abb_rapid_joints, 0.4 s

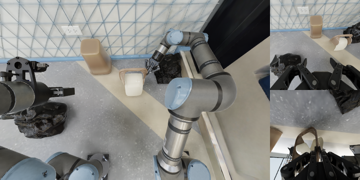R joints 84 -46 58 -58 -63 19, 609 -79 153, -57 51 -64, -61 -79 -8, 13. L joints 72 -128 114 -102 -82 -16, 363 330 411, 47 -1 -88, -1 -100 1, 88. Camera 179 39 823, 40 -3 -92, -3 -100 2
T_ROB_R: MoveAbsJ [83.9,-45.5,57.6,-57.7,-63.4,18.7], vmax, fine, tool0;
T_ROB_R: g_MoveTo 12.6;
T_ROB_L: MoveAbsJ [72.0,-128.1,113.9,-102.4,-82.2,-16.0], vmax, fine, tool0;
T_ROB_L: g_MoveTo 87.6;

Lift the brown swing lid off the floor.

T_ROB_R: MoveAbsJ [84.1,-44.7,59.0,-60.0,-63.6,19.9], vmax, fine, tool0;
T_ROB_R: g_MoveTo 0.1;
